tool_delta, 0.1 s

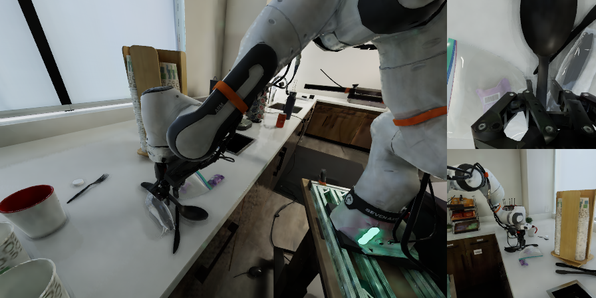R -140 401 364, 1 100 0, -56 1 -83, 35. Camera 425, 4 48 88, 100 -9 0

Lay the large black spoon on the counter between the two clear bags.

R500501486500499500499
